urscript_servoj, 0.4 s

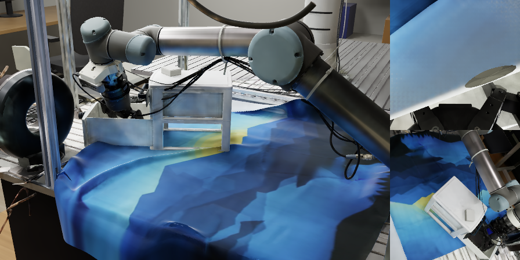R joints 5 -34 40 -101 -117 -80, 865 23 25, 12 -45 -89, 99 -5 16, 87. Camera 33 1107 564, 44 -82 -37, -88 -48 1
servoj([0.0875, -0.5915, 0.6955, -1.7553, -2.0392, -1.3952])
rq_move(0)

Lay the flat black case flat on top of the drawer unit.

servoj([0.0909, -0.5700, 0.6613, -1.7380, -2.0398, -1.3918])
rq_move(1)
